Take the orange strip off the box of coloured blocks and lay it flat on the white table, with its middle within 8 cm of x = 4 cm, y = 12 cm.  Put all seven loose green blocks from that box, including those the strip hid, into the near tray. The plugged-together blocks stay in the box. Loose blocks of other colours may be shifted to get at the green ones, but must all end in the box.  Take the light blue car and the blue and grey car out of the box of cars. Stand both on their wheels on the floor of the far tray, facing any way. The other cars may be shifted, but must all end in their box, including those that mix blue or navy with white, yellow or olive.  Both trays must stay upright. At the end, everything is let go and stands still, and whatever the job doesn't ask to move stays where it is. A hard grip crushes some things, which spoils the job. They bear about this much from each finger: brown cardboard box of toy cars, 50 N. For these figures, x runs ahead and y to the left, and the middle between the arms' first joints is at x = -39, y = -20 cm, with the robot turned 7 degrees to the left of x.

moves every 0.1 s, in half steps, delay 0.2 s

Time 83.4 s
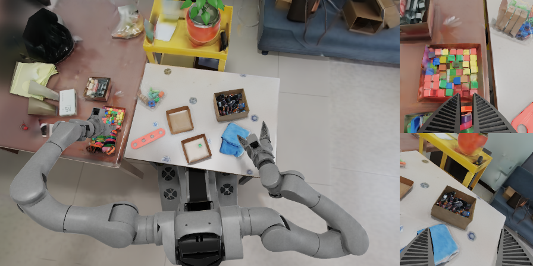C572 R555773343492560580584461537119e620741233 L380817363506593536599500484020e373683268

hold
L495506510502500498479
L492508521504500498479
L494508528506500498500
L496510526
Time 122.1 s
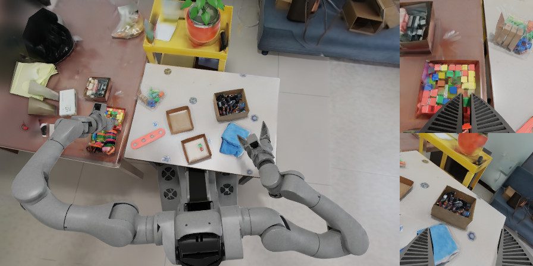C572 R555773343492560580584461537119e620741233 L384814371507591541599500484012e374683272

L775514493497570510500e557480597
L839532442496584506500e574492612
L713532440494552502500e549502570
L712538402492552499500e553512568
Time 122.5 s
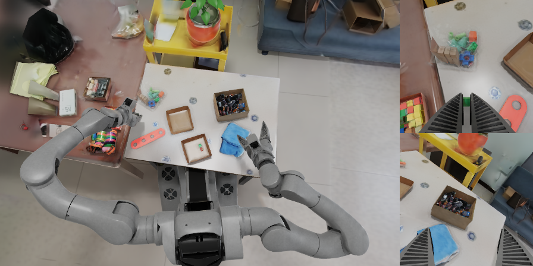C572 R555773343492560580584461537119e620741233 L435811372519591537582507443012e382680285

L771526363494566494500e570520582
L686528382492546495500e548518556
L633522390492536495500e539520541
L614508406496530494500e534516533
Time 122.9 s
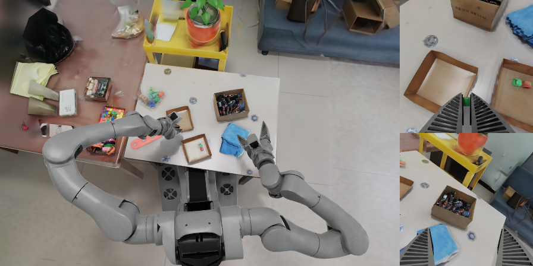C572 R555773343492560580584461537119e620741233 L476816352532592525557503418012e393681298

L565510439496518496500e519512519
L517504485
L504502500
hold
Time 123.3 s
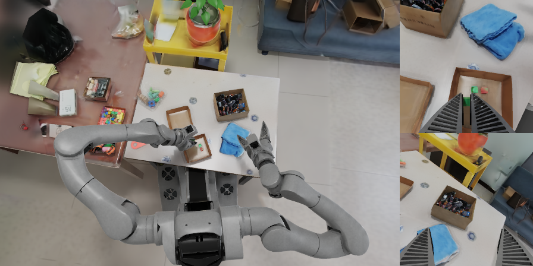C572 R555773343492560580584461537119e620741233 L490817340537591518545500411012e397684303

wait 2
L502524500e503516508
L502568496e510544521
L501580492e512554523
L503546490e507532513
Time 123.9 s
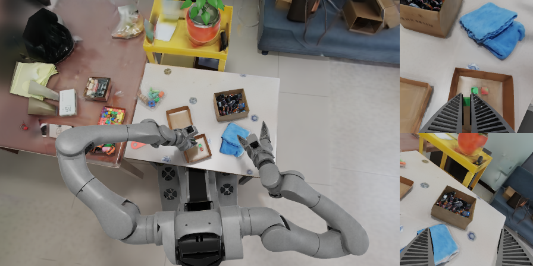C572 R555773343492560580584461537119e620741233 L490823341537591519545500411012e398686304

L502514496
hold
hold
hold
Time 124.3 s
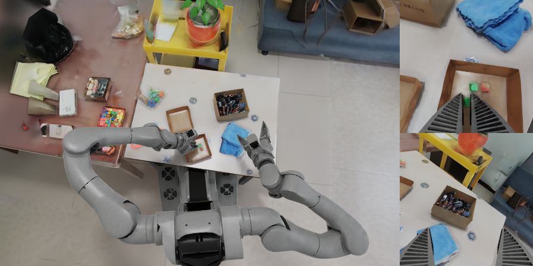C572 R555773343492560580584461537119e620741233 L490828339537591518545499411012e399691306

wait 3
L500500500500498500510
L500500500500498500510
L500500496498500500506
L500500496
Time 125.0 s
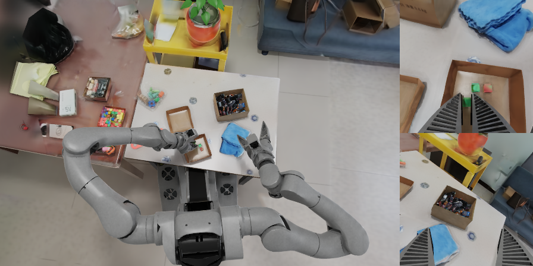C572 R555773343492560580584461537119e620741233 L490829340537591519545500411020e399691306

hold
hold
L500488500
L500476500
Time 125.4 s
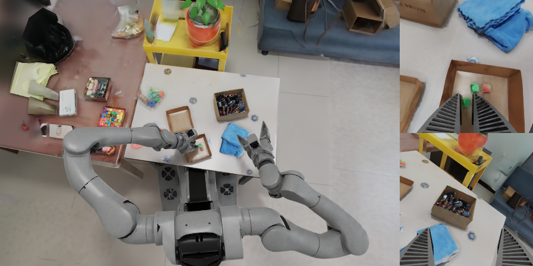C572 R555773343492560580584461537119e620741233 L490829339537591518545499411020e399691306

L502466502
L500466500
L500478500
L500480500
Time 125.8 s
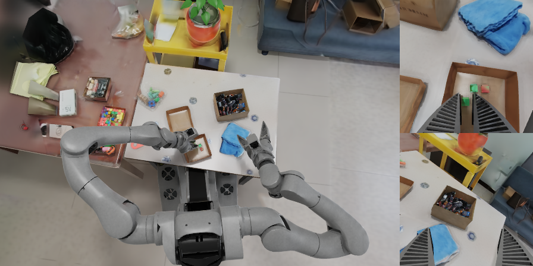C572 R555773343492560580584461537119e620741233 L490824339537591518546499411020e399688305

L502472500
L502478500
L500492500
hold
